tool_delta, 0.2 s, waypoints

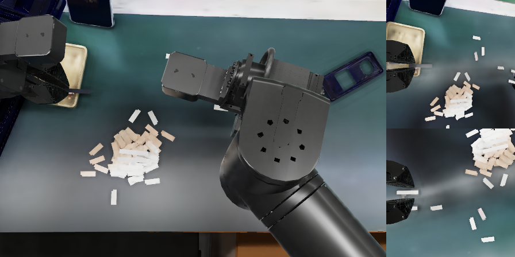R 121 824 150, 0 100 1, 28 -1 96, 17. L -154 805 208, 42 91 -3, -5 -1 -100, 4. Camera 850, 5 98 18, 100 -5 0

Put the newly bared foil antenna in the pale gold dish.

R500499503500500500501 L485490497500499500496
